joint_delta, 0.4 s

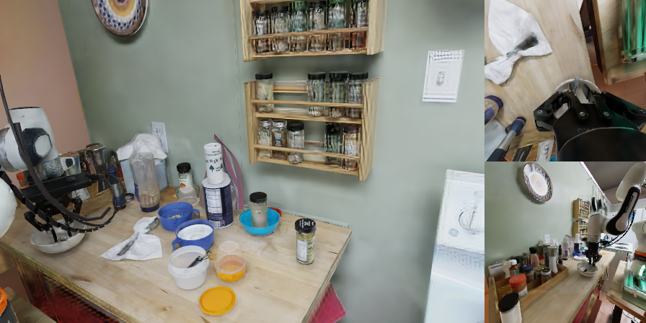R joints 37 -4 5 -160 1 155 -30, 278 247 63, -1 0 -100, -94 33 1, 28. Camera -81 -607 528, 77 53 -35, 54 -84 -7

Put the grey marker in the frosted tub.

R496538500512479532510501
